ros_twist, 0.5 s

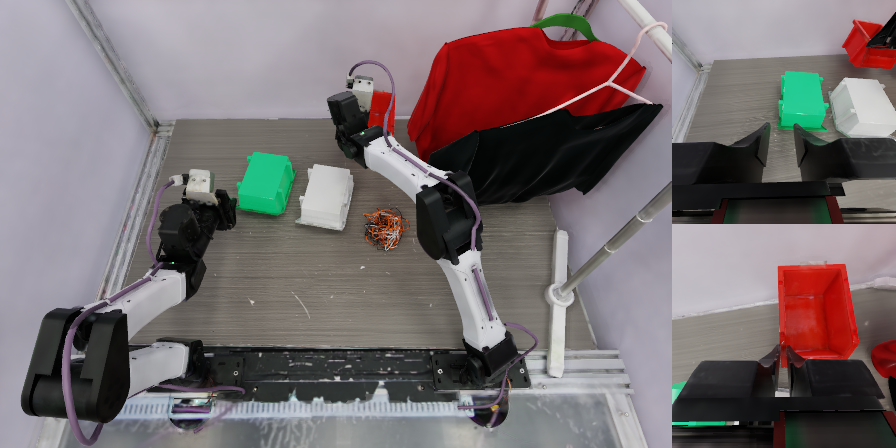R 592 -45 130, 89 -8 -45, -13 -99 -9, 10. L 367 260 135, 97 -14 -20, -13 -99 3, 36. Camera -113 -7 854, 49 1 -87, -1 -100 -1

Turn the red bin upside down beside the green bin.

right_twist: {linear: {x: -0.044, y: 0.085, z: 0.142}, angular: {x: 0.57, y: -0.09, z: 0.01}}
right_gripper: {position: 0.000}
left_twist: {linear: {x: 0.002, y: -0.011, z: 0.113}, angular: {x: -0.66, y: -0.03, z: 0.23}}
left_gripper: {position: 0.037}
